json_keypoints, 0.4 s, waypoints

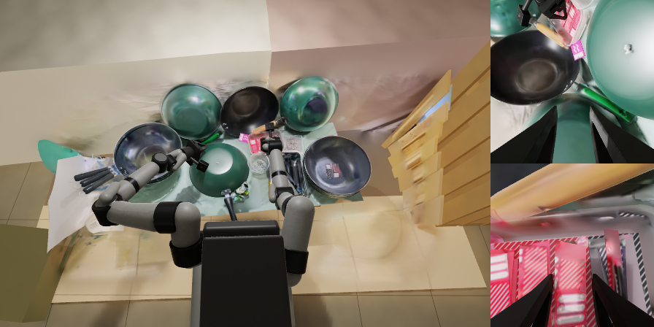R 624 -155 31, 58 6 -81, 7 -100 -3, 37. L 481 159 220, 55 -61 -58, -39 43 -82, 32. Camera -157 -1 1313, 46 -2 -89, -2 -100 1
{"right": {"points": [554.1, -162.2, 128.3, 622.2, -126.1, 32.0, 626.3, -183.2, 30.5]}, "left": {"points": [415.1, 231.7, 289.7, 470.3, 170.0, 199.0, 490.7, 147.9, 241.3]}}

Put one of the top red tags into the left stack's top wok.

{"right": {"points": [554.2, -162.0, 128.3, 622.6, -131.6, 31.7, 625.9, -177.4, 30.5]}, "left": {"points": [415.2, 231.5, 289.7, 470.6, 170.0, 199.0, 491.0, 148.0, 241.2]}}
